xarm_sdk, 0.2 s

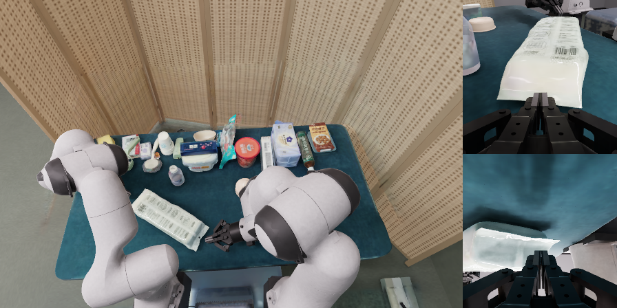R 177 71 63, -16 86 -49, -98 -18 0, 1. L 359 467 51, -29 -89 -34, -95 31 0, 1. Camera -93 -32 1136, 53 4 -84, 6 -100 0
right.set_servo_cartesian([177.3, 71.5, 63.5, -179.7, 60.5, -79.3])
right.set_gripper_position(14)
left.set_servo_cartesian([359.0, 467.1, 51.1, -179.3, -70.0, -108.5])
left.set_gripper_position(12)

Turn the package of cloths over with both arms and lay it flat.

right.set_servo_cartesian([184.9, 81.5, 36.4, -179.9, 64.2, -79.6])
right.set_gripper_position(0)
left.set_servo_cartesian([352.9, 452.4, 37.0, -179.4, -74.0, -108.3])
left.set_gripper_position(2)
